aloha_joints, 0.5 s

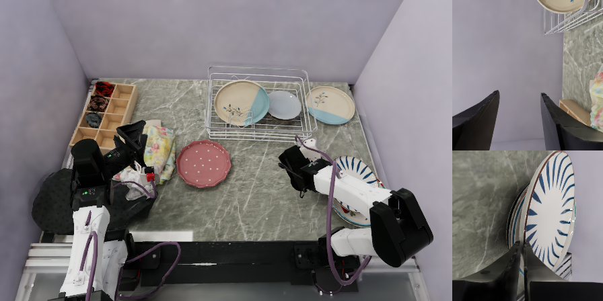R joints 29 76 37 -39 53 14, 231 -324 95, 52 -63 -57, -10 -71 70, 7. L joints 10 40 30 -3 54 93, 282 240 277, 70 -70 -12, -17 0 -99, 50. Camera -187 50 964, 51 -4 -86, -1 -100 4
[0.166, 0.700, 0.530, -0.049, 0.944, 1.625, 0.58, 0.501, 1.321, 0.651, -0.680, 0.932, 0.253, 0.08]

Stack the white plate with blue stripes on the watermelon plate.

[0.166, 0.700, 0.530, -0.049, 0.944, 1.625, 0.57, 0.496, 1.365, 0.609, -0.830, 1.050, 0.259, 0.00]
